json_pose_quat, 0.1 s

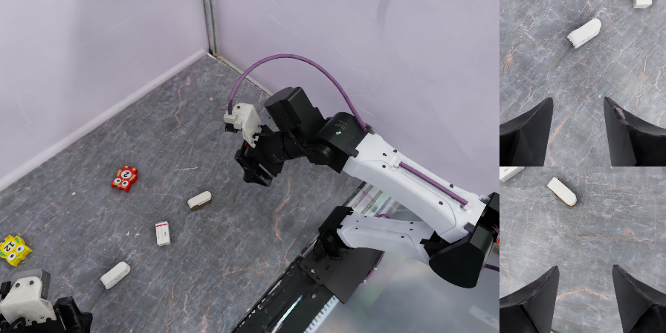R 240 -248 191, 64 33 -69, 43 -90 -2, 54. L 252 191 180, 58 -44 -69, -58 -81 3, 50. Camera -1 8 805, 34 -36 -87, -72 -70 1
{"right": {"position": [0.240, -0.248, 0.191], "rotation": [0.098, -0.898, -0.200, -0.379], "gripper": 0.054}, "left": {"position": [0.252, 0.191, 0.180], "rotation": [0.134, 0.878, -0.274, 0.370], "gripper": 0.050}}

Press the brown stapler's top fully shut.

{"right": {"position": [0.238, -0.257, 0.190], "rotation": [0.076, -0.906, -0.188, -0.372], "gripper": 0.055}, "left": {"position": [0.245, 0.225, 0.185], "rotation": [0.098, 0.896, -0.227, 0.369], "gripper": 0.051}}
